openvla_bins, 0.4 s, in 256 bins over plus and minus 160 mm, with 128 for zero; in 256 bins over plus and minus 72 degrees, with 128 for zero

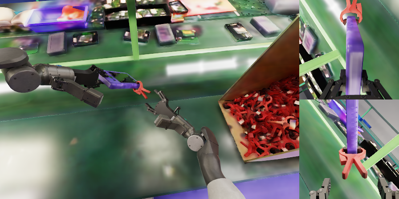R 9 -5 668, -68 -63 38, 52 -77 -37, 72. L -175 -80 574, 50 -7 87, -49 80 35, 22. Camera 688, 0 -52 -86

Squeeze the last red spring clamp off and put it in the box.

117 118 134 128 128 128 255 128 128 128 128 128 128 0
